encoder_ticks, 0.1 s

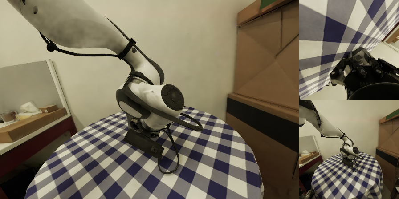R joints 7 67 -29 -95 109 116 -93, 662 -80 47, 48 59 -65, -17 79 59, 52. Camera 247 -313 336, 90 34 -27, 32 -94 -14
2123,2812,1715,972,3286,3372,991,52

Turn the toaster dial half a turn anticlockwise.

2125,2808,1714,968,3292,3373,989,52
